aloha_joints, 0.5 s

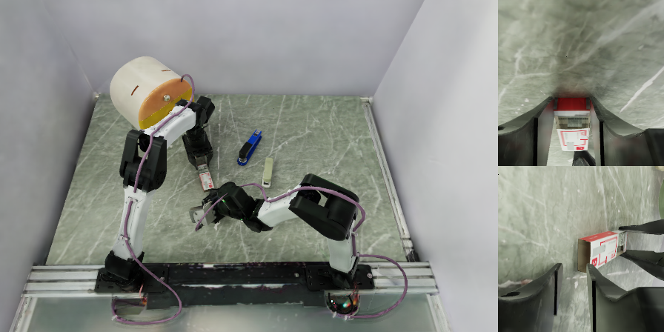R joints 61 111 46 33 1 -65, 264 83 24, 44 72 -54, 60 20 77, 25. L joints -23 136 113 -67 -2 -40, 397 128 14, 2 2 -100, 30 -95 -1, 34. Camera -186 4 948, 52 -4 -85, -2 -100 4
[-0.394, 2.381, 1.977, -1.161, -0.037, -0.691, 0.39, 1.057, 1.935, 0.796, 0.571, 0.024, -1.134, 0.29]

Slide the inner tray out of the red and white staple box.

[-0.395, 2.375, 1.960, -1.186, -0.007, -0.693, 0.55, 0.992, 1.709, 0.692, 0.474, 0.034, -1.073, 0.54]
